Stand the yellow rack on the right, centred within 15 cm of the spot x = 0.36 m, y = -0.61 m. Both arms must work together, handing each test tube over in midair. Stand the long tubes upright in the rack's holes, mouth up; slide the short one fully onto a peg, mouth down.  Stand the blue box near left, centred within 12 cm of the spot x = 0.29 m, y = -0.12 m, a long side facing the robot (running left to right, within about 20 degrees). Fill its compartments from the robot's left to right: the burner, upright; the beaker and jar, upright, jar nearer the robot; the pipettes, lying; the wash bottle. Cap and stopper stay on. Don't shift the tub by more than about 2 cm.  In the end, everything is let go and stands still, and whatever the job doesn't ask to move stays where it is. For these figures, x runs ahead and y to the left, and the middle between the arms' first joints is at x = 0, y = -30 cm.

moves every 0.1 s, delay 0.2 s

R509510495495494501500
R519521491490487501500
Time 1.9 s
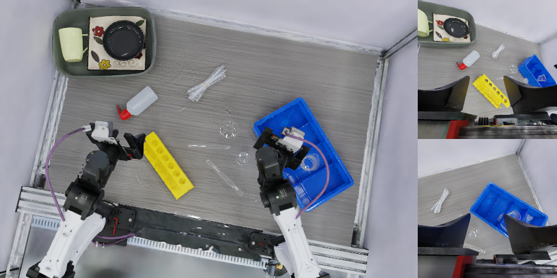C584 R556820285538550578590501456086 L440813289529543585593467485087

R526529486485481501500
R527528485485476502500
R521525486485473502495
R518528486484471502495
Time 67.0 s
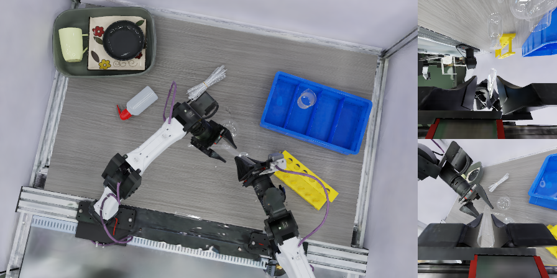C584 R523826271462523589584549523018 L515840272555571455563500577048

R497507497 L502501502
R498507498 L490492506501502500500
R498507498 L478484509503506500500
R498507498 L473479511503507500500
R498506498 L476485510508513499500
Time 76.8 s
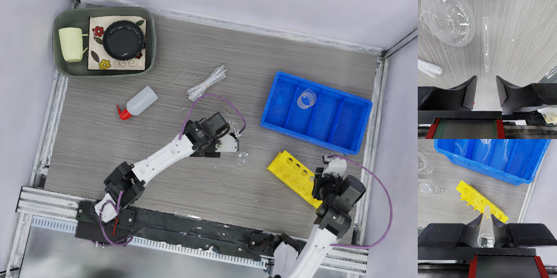C584 R586837254501579562600500499018 L492864283518598500496501400048

R502517505501499499490 L505524503
R502518505 L507525503
R502511505 L506521503
R502511504 L504522502500500501500
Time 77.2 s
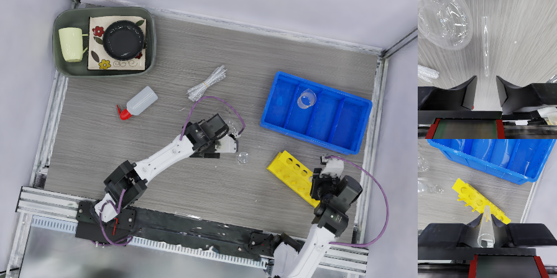C584 R586843254501579562600500499018 L492869283518598501496501400048

R502510504 L503522501
R501513502 L501524499
R501508502 L500520498
R501505503500500499490 L501516499
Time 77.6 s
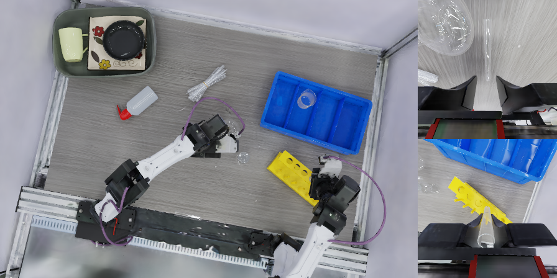C584 R586847254500579562600500500018 L493873284520598501496502400048

R501504503 L502513499499500502500
R500506502 L501514499
R499510501 L500515498498500502500
R499510501499500500490 L500515498
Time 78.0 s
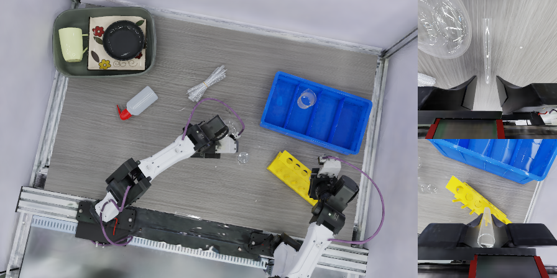C584 R587849254501579562600499500018 L493876284519598501496502400048

R499507501 L500513498
R500503502 L500512498
R500502501 L500511498
R499501501 L500511498
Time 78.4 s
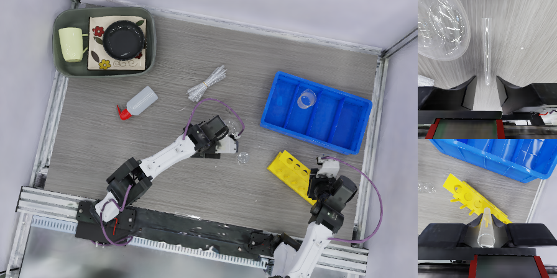C584 R586852254501579561600499500018 L493877284519598501496502400048

L499511498498500503500
L499511498498500503500
L500509498
L501503499
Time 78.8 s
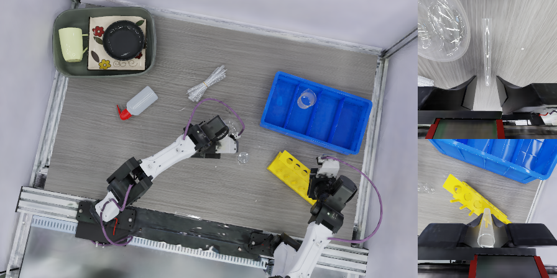C584 R586852254501579562600499500018 L493878284519598500496501400048

L502498500
L502498500
L502498500
L502498500
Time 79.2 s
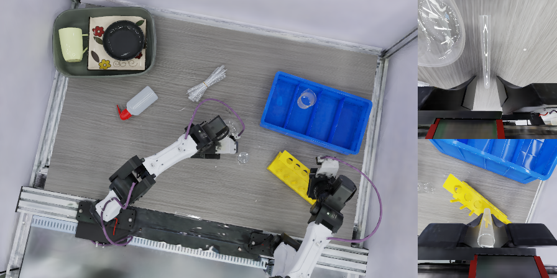C584 R586852254501579561600499500018 L492880283517599499495500400048

L502498500
L501498501
L500498502
L499498502
L499499502
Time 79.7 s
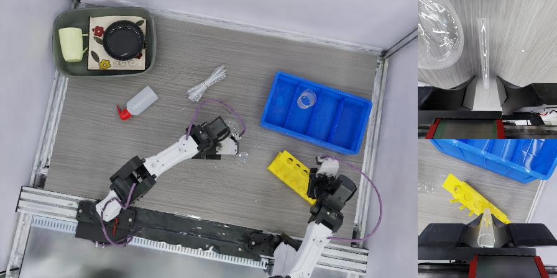C584 R586852254501579561600499500018 L493880283517599499495500400048

hold
hold
R500500500500500500523 L500499501500500499460
R500500500500500500523 L500499500500500499460
R500500500500500500522 L500499500500500500464
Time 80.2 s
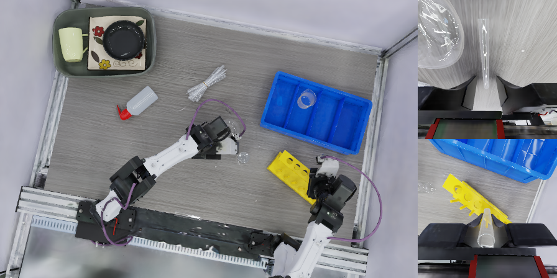C584 R586852254501579561600499500018 L493880283517599499495500400042

L500499500500500500486
L500499500501500500486
L500499500501500500486
hold
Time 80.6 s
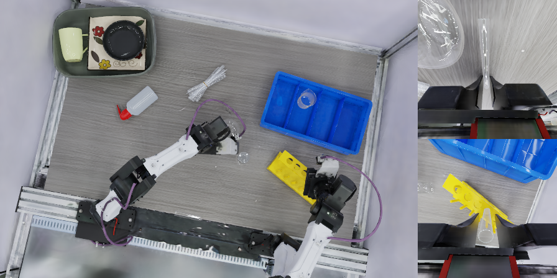C584 R586852254501579561600499500040 L493880283517599499495500400015

R498496493498499501500 L502484499500499497490
R495491486497498502500 L505470498500499494490
R494490484497498502500 L506466497500499493490
R493479478498498502500 L503454489500497486490
R494469474500498502500 L499446480500495479490
R490456471501500505500 L495445472499493475490
R483450470501501509500 L495449470498492473490
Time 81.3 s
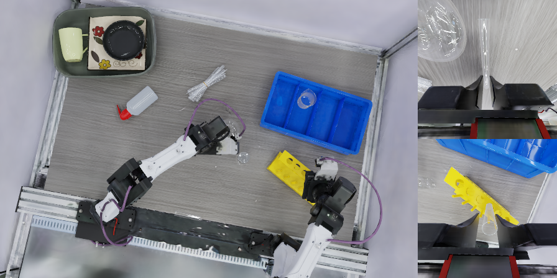C584 R585851250500581558600501499040 L494874281522598498497499400015

R465452476500500516500 L512452477499492472490
R449457482498499523500 L524456481499492472490
R443467489498498526500 L536460488500494475490
R443471493498499527500 L542463491500495478490
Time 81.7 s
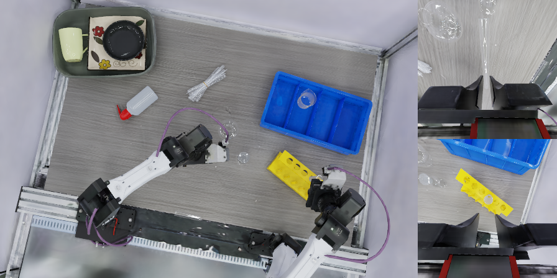C584 R585838245500580561600503496040 L491859272541591500502499400015

R449475496498501526500 L544465492501497481490
R453476502498501525500 L546464495501498482490
R455475507498502525500 L550458499503498481490
R457476511499501524500 L550458502504498481490
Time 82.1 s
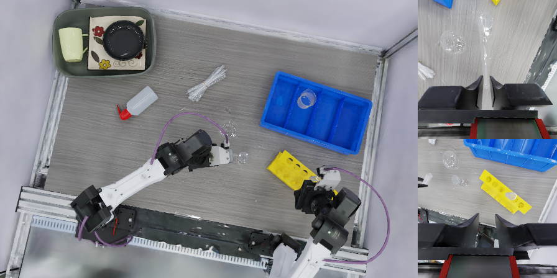C584 R570829244483578560597524497040 L500849269557582502509497400015

R458476516499502524500 L551463501503498483490
R460477520500502524500 L550467501502499484490
R463476523501502523500 L548470502502499485490
R465477529502501523507 L536477503502499488490
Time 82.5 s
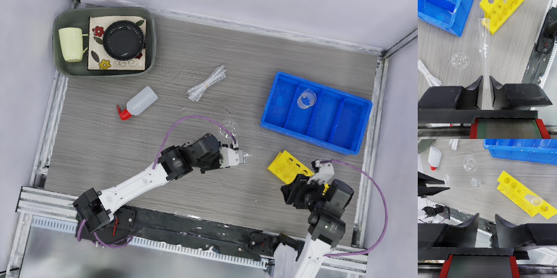C584 R559825248468575557590543495040 L512839268569573505510497401015

R467478532502501521507 L524483503503499491490
R469479531503500520505 L515488504503499493490
R478480524504500515500 L512491504503499494490
R482480520504500513500 L512491504503499495490
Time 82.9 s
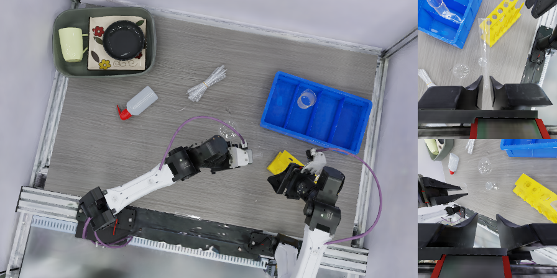C584 R549823255454570555581559492046 L520834267573568505510496401015

R483482517503500511500 L511491504503500495490
R483484516503499511500 L509493504503500496490
R484484514503498510500 L507494504502500497490
R487485512503498509500 L504496504
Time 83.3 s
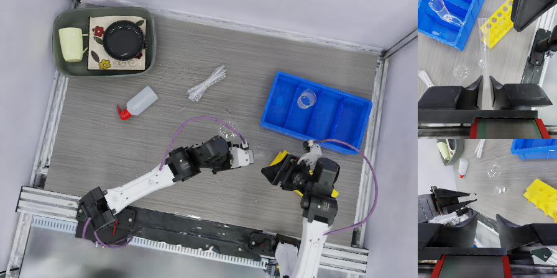C584 R544821261448565555574567491047 L522833267575566506510497401015

R488486510503498508500 L502498503
R489486509503498507500
R489486509503498507500
R489487508503498507500 L499502500
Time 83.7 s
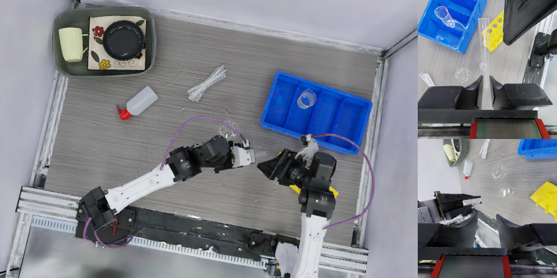C584 R541820264444563555570571490047 L523832268577564507510498401015

R491487506503498506500 L499501501
R494488504504498504500 L499501500
R495489502504498503500 L499501500
R496490501503497503500
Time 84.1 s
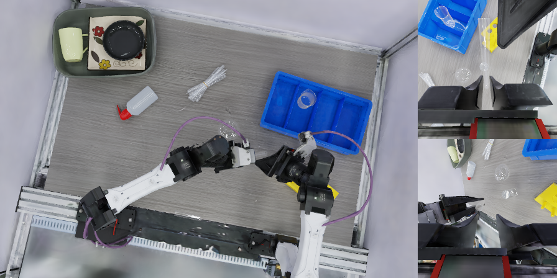C584 R539820266443561555567573489047 L524832268577564507510498401015

R496490500503497503500
R496490500503497503500
R497491500503498502500
R498492500502499501500
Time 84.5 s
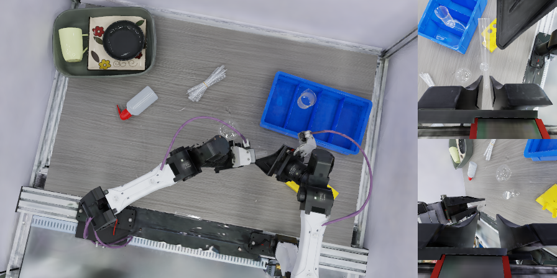C584 R539819266441559555566574490047 L524832268577564507510498401015

R499494500
R500496500
hold
hold
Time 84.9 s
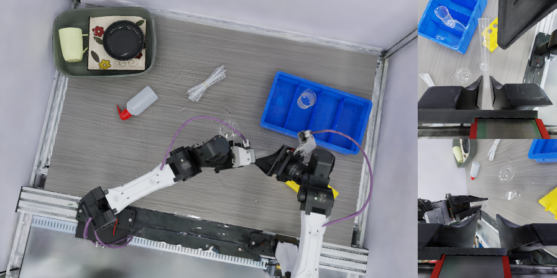C584 R538817266440558555565575493047 L524832268577564507510498401015

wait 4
R496504507501501500500
R491507515502503499500
R485514517501502499500
R483523517499502498500
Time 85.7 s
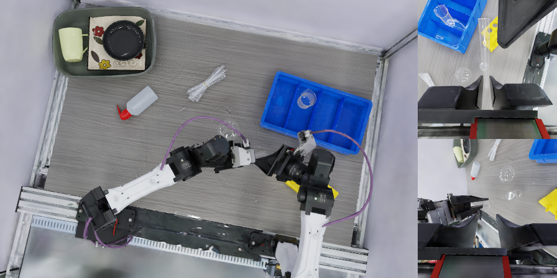C584 R537816267439557556565576494047 L523832268576564507510498401015

R489526514497502498500
R494524514497503498500
R500518512498504498492
R502514509499504498492
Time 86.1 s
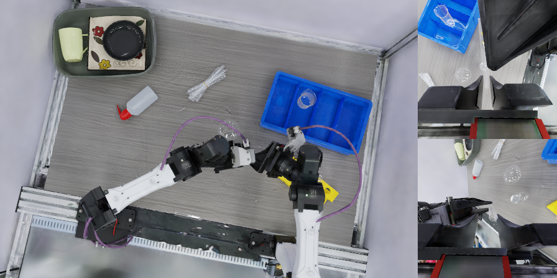C584 R531819269437556554565576496047 L523832268576564507510498401015

R503513506499503498493
R504513505499503498500
R504513503499502498500
R503513503498502498500
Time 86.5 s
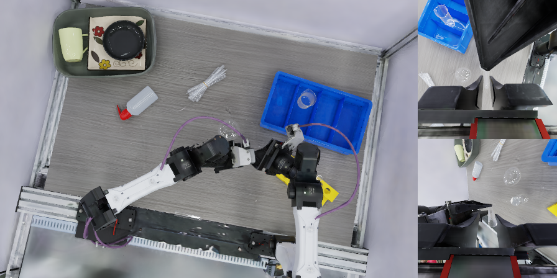C584 R530820271438556555564576495039 L523832268576564507510498401015

R503511503498502498462
R503507503499502498462
R502504502500501499476
R501502501500501499486
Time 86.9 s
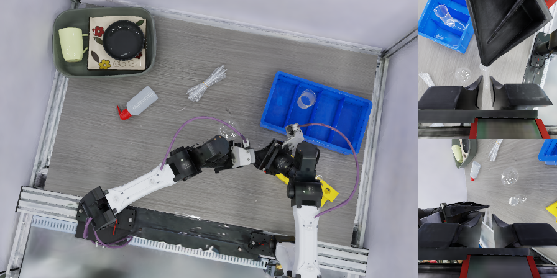C584 R531822272439557555565576493020 L523832268576564507510498401015

R501502501500501499486
R501501501500501499486
L501499500500500499534
L501499500500500499534
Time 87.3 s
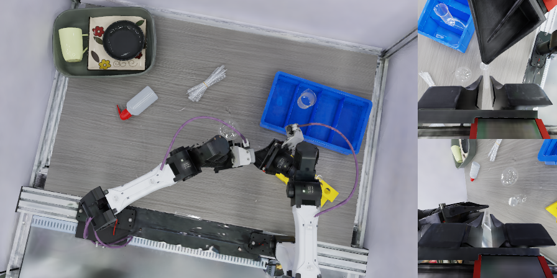C584 R531823272439557555565576493015 L523832268576565507511498401015

L501499500500500499531
R499498499
R498498498
R498497498
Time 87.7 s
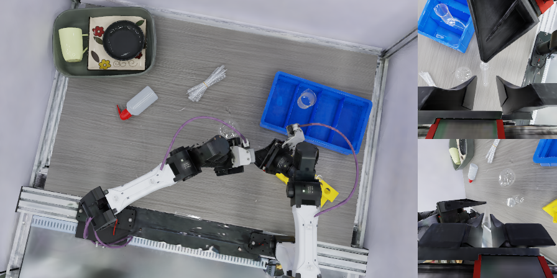C584 R532824272442559556567574492015 L523832268576565507511498401048

R498497498
R498498498 L486495497500500502500
R498498498 L471489496500500504500
R498498498 L461485494500500505500
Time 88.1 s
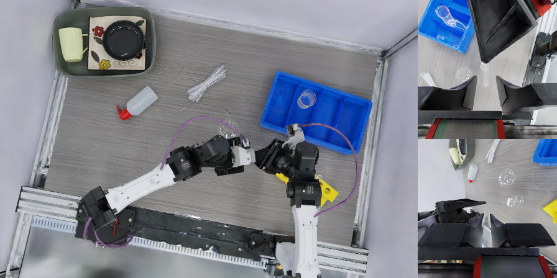C584 R532824272442559556567574492015 L523832269576564507511499401048

R498498498 L455492485501502509500
R498498498 L454504478501504512500
R499498499 L457519472501505516500
R512492496500500495490 L459531469500505519500
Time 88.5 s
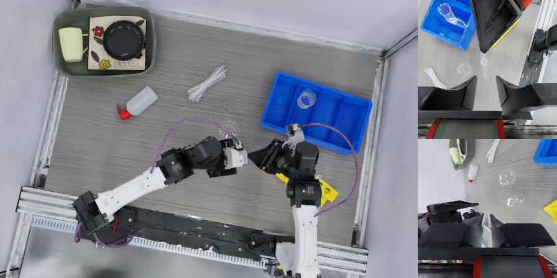C584 R532824272441559556566574492015 L516827266575565508511500401048

R524486493499500489490 L461534467501505520500
R536479491499500484490 L461533467502505520500
R532484494500501485490 L468522478502503515500
R533498482498501483490 L469520480503503514500
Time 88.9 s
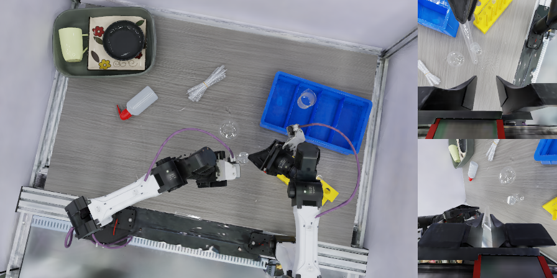C584 R533821271442560555568573493015 L507834257566575503505500400048

R533510470495500482490 L468520481503503514500
R539508462496501480490 L464525475503504516500
R535501466499500482490 L468522477502504515500
R533499464501499481490 L467522477502504515500
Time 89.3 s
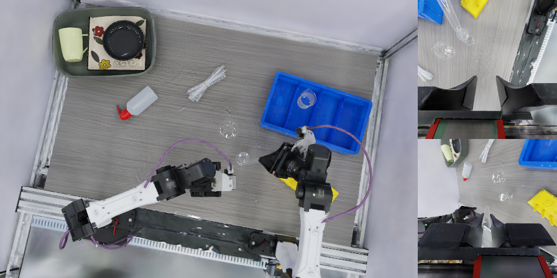C584 R541818267449567555576565492015 L501840250558582501501501400048

R533500463501498480490 L466523478503503516500
R537503459501498479490 L462527473503504517500
R531503466500498482490 L467521479502503515500
R532503469500500483490 L467521479502502515500
